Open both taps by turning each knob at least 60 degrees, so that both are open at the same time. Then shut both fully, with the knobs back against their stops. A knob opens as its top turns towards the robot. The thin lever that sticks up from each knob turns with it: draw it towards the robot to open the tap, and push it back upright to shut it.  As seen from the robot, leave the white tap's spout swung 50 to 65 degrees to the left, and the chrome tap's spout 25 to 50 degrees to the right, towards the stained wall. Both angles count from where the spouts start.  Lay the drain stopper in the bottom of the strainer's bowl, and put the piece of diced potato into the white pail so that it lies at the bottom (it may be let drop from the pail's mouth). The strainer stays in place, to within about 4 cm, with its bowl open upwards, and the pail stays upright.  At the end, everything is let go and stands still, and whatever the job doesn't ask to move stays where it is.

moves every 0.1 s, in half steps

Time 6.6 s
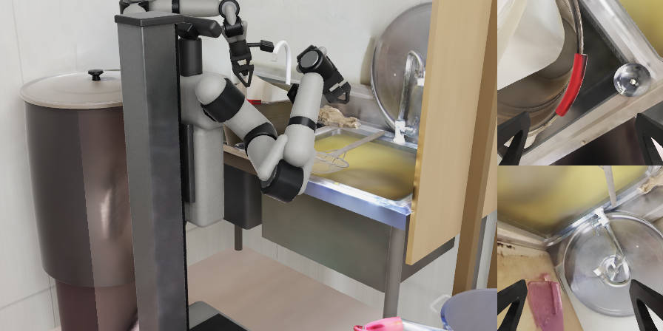C520 R558595663552563557462456582089e515622572 L495609752521596520509519402089e412550730

L514484511514508500487
L533464527531516497487
L541456529537520497479
Re510514510 L540462525535520498487e517480486
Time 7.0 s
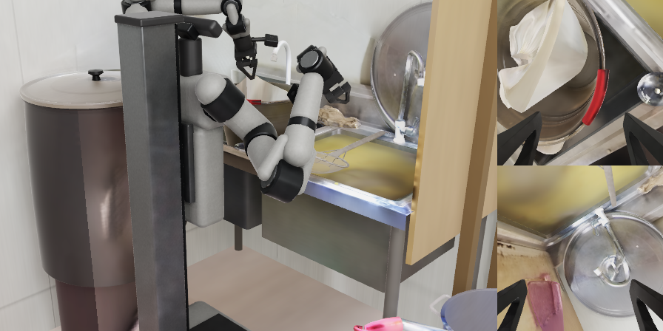C520 R558595663552563558463456582090e515622572 L500603757525590535499537407065e413550731

Re511516511 L538464530535518498479e513478482
L543454531537520494487
L547456538538522493480
L544472541535520496488
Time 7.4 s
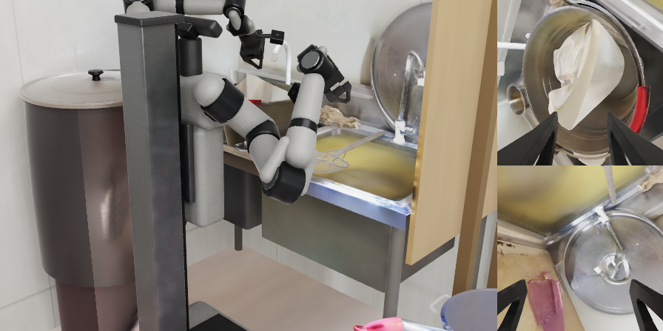C520 R558594663553562558463456582090e516623573 L506597763532580551490556418042e415548730

L546486551533518496484e514500503
L547492555531518497492e516502501
L531494545523512500495
L533492547523512497491
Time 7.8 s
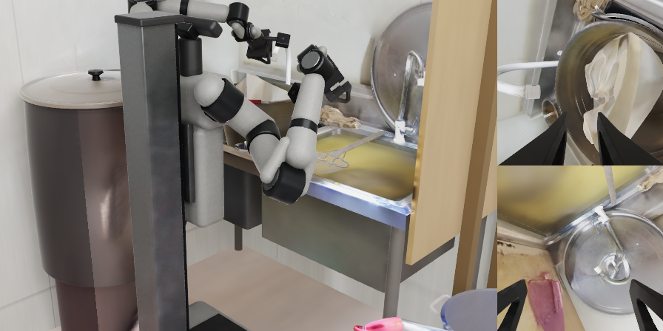C520 R558594663553562558463456582090e517624574 L515595774540567563482573434023e418549731

L537502556524514496491
L531512556521512498495
L530512555521512498493
L537506559525516497493
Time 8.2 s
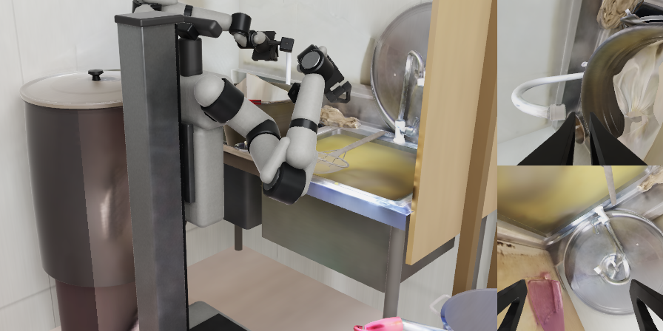C520 R558594663552563558463456582090e517624574 L520596784546557568478581446012e420552733

L533508558524512498500
L530514558521510498493
L538510558523514497493
L529512551518510498500
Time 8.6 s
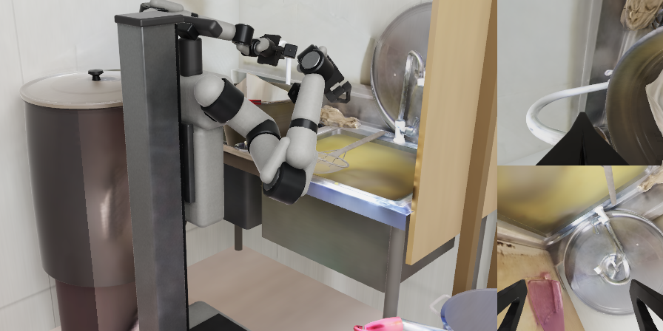C520 R558594663552563558463456582090e517624574 L527600797553545572475589462000e424556737

L510520552508504500500
L505520558
L499514547
L475504531
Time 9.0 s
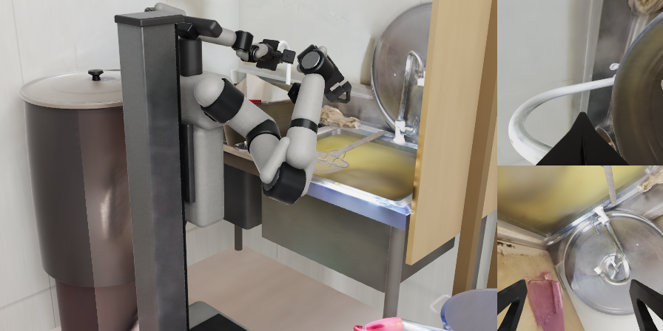C520 R558595663552563558463456582090e517624574 L526604807553544573475590464000e426560739

L456492524
L452486529
L444488543
L446488543
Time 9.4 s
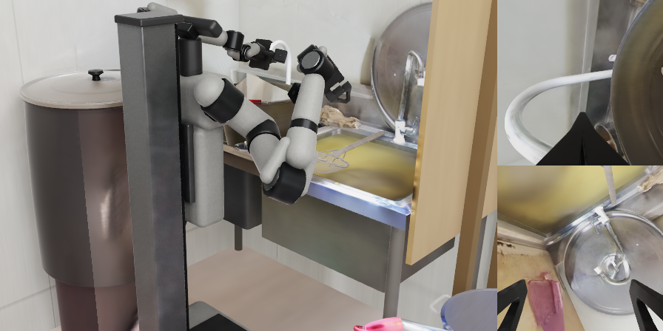C520 R558595663552563558463456582090e517624574 L519605810556544570474590464000e420559738

L448490541
L444490554
L452492557
L456492553
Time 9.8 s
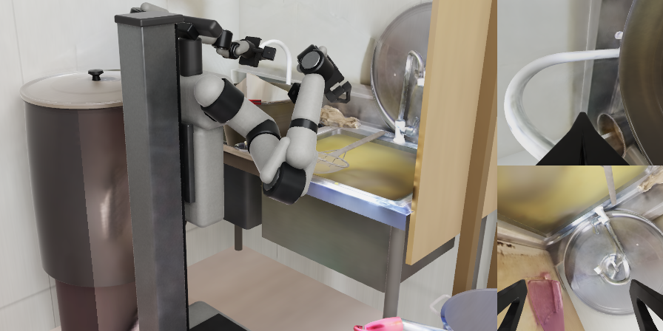C520 R558595663552563558463456582090e517624574 L511604818556543571474590465000e416559737

L456496558
L465492561
L472492551
L472496551
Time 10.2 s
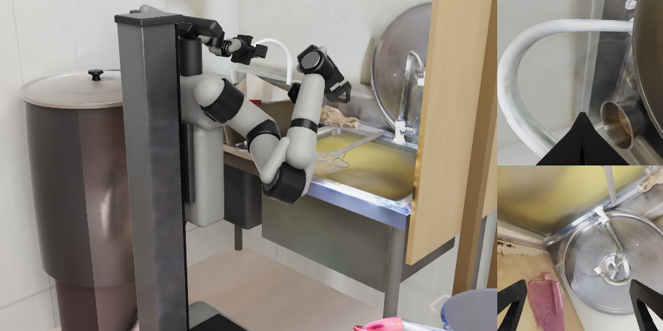C520 R558595663552563558463456582090e517624574 L503604830555543572475590465000e415561738

L478494557
L482478518
L494464466
L510462453
